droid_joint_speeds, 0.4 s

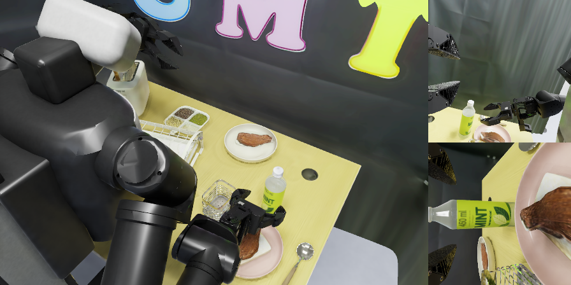R joints 55 -20 -14 -148 153 -26 11, 324 -301 150, 88 0 -47, 0 100 -1, 92. L joints -37 32 -14 -107 18 -33 -83, 370 26 477, -14 -96 -24, -24 26 -94, 36. Camera -232 -490 924, 60 40 -69, 55 -84 0

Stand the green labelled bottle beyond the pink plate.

done
